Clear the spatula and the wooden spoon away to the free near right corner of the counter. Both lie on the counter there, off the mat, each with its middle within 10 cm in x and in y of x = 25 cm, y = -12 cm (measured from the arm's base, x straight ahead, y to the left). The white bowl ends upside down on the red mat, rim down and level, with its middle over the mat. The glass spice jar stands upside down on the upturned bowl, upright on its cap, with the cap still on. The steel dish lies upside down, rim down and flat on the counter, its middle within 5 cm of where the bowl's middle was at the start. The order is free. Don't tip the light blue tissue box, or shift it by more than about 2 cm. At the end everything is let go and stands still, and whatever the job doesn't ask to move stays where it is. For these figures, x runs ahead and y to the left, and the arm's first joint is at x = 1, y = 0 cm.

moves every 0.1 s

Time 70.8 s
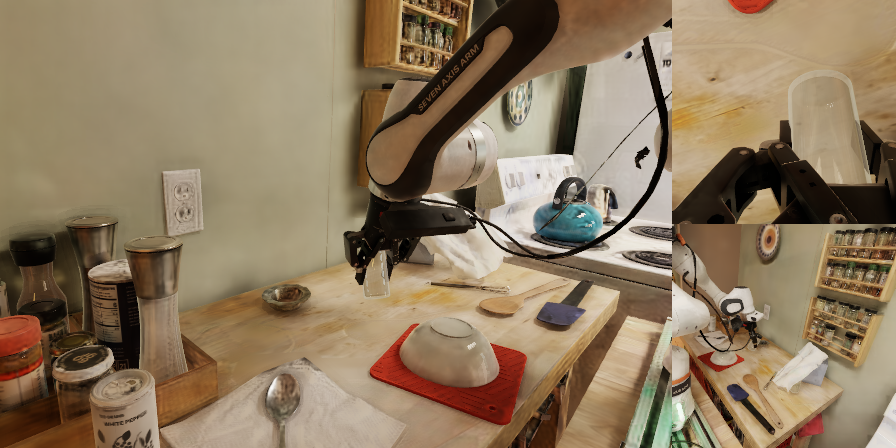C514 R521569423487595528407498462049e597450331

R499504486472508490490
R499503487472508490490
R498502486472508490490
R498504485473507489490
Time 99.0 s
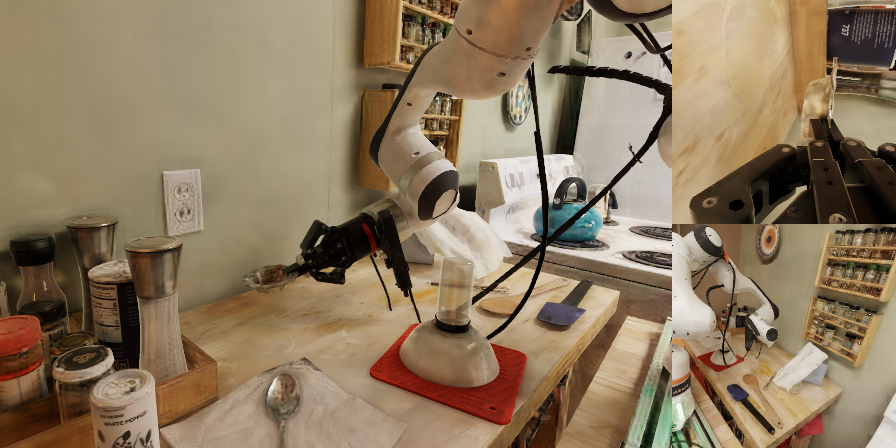C514 R483564413415537461467407484006e576454363

R501505483501496495495
R501504487502497495495
R501504489502497495495
R501504490502497495495
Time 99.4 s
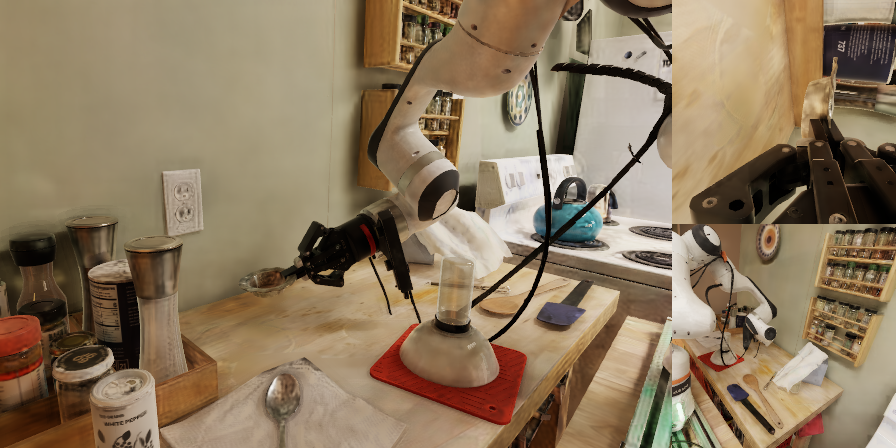C514 R483564409416537459467407483006e577453362

R501505490502498495495
R501505490502498495495
R501506491502498495495
R502506494502498495495
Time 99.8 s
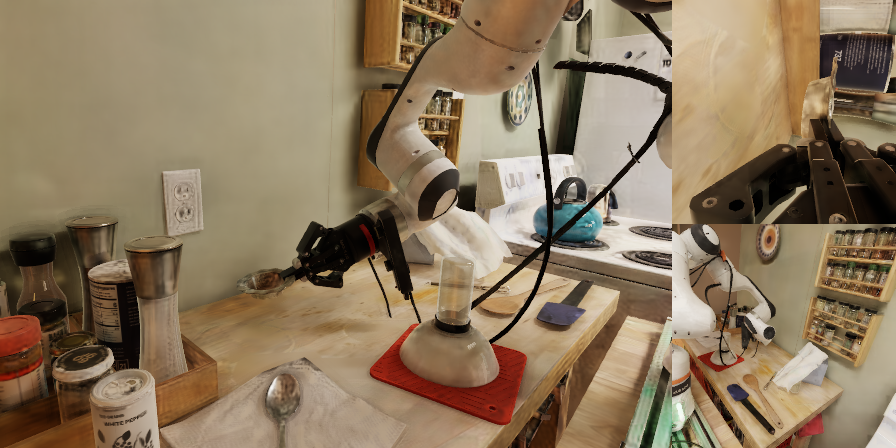C514 R482563406417536458468407483006e577453361

R502507497503499495495
R502507499503499495495
R502507500503499495495
R502506500503499495495
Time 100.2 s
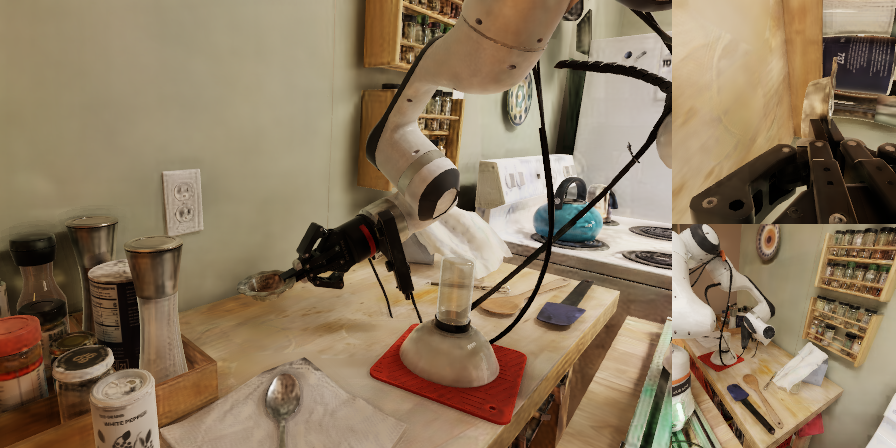C514 R483564406418538458466408482006e577452361

R501505499502499496495
R499503499
R498501500
R498501501
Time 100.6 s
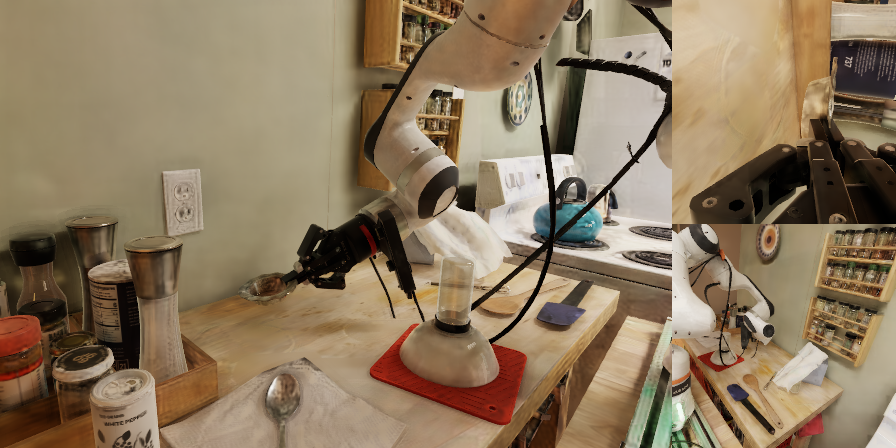C514 R483565405419541458464409480006e578452360

R498501501
R498501501
hold
hold
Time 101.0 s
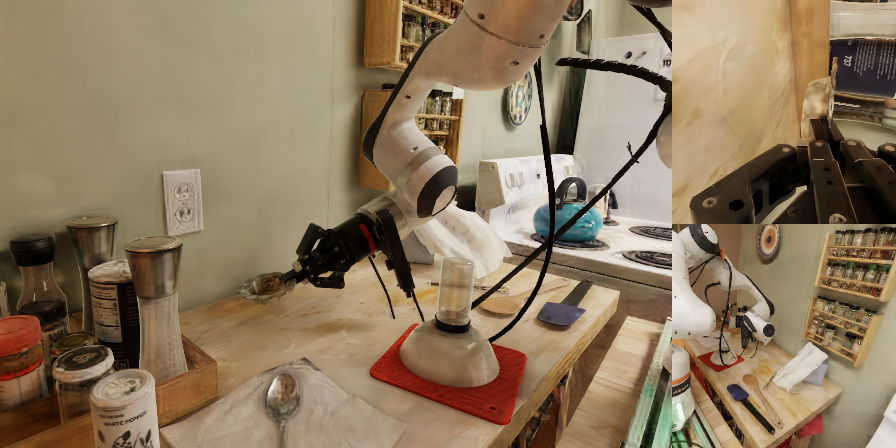C514 R483564405419541458464409481006e578452360

hold
R500502501
R500502501
R500502501
R500502501
R500502501
R500502501
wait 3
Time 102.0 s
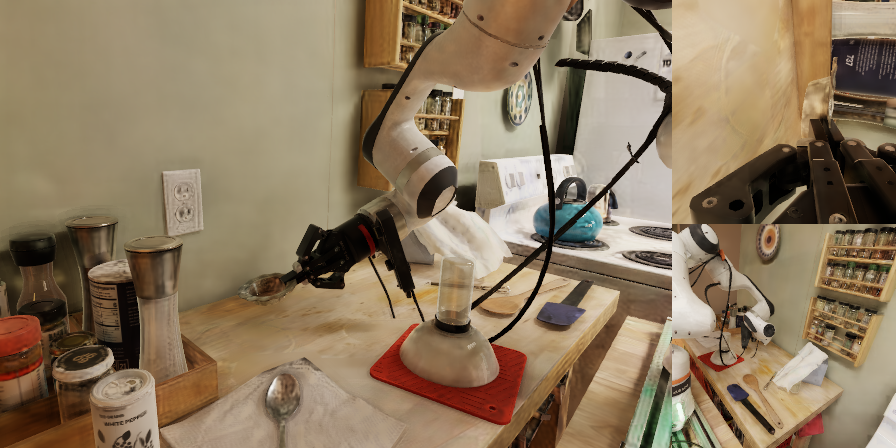C514 R483565405419541458463409481006e578452360

hold
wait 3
R500499499490505495495
R500499499480510490495
R500499499464518482495
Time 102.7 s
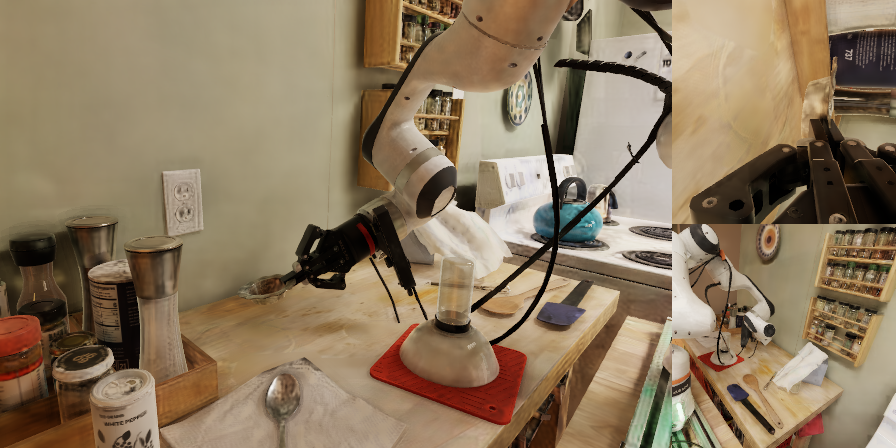C514 R483565406419542458457410494006e577452361

R500499499453524476495
R499497498445528472495
R499493498442530470495e509485518
R499490497440531470495e510484516
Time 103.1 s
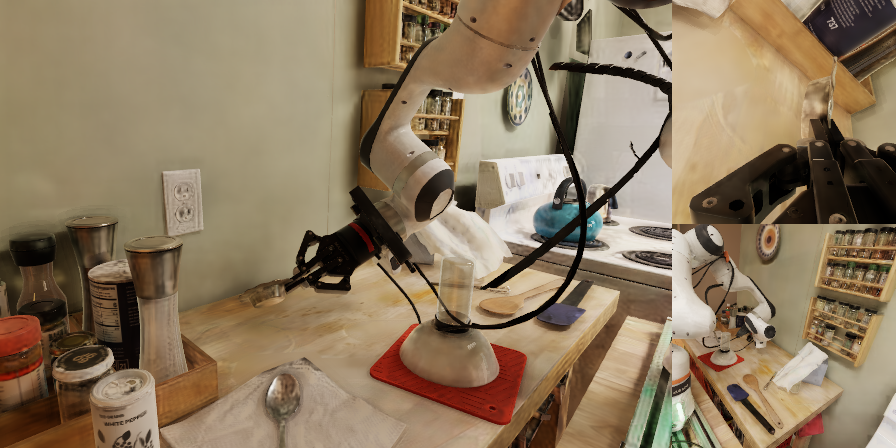C514 R483567407420542457440438551006e577451365

R499489496439532469495
R499491495439532469495
R500491495439532469495
R500490496439532469495
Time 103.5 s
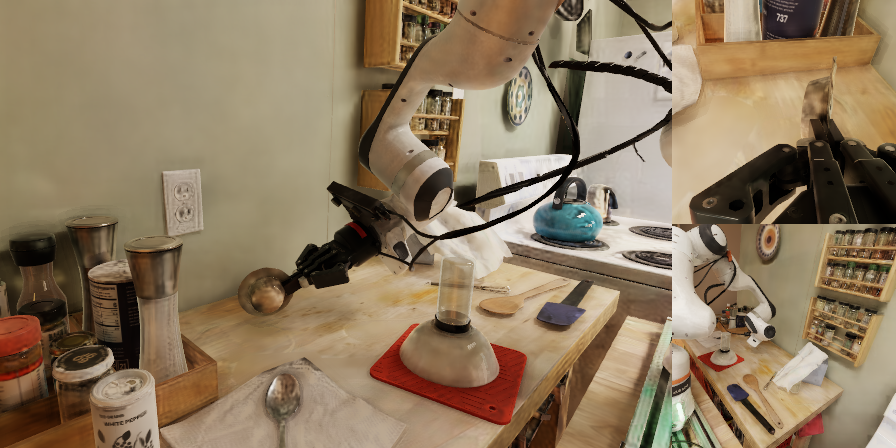C514 R483568406420542458454502589006e578449368

R500489496439532469495e511485514
R500489496439532469495e511487512
R500490495439531469495
R500491494438531469495
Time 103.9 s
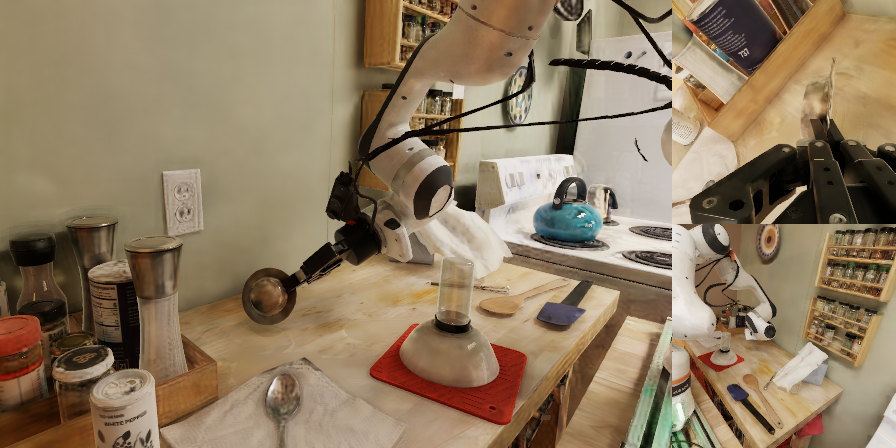C514 R483567407420542458494565576006e579448371

R500491494439531469495
R500490496447528473495
R500489496455523478495e510489508
R498491492471515486495e507492502
